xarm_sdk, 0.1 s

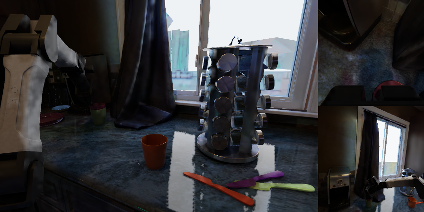R 446 335 106, 61 39 -68, 58 -82 5, 1. Camera -81 -337 297, 85 46 -26, 47 -88 -2
arm.set_servo_cartesian([445.7, 334.9, 105.7, 175.8, -46.6, 38.3])
arm.set_gripper_position(14)

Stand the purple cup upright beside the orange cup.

arm.set_servo_cartesian([451.1, 339.8, 140.6, 175.8, -48.9, 38.3])
arm.set_gripper_position(0)
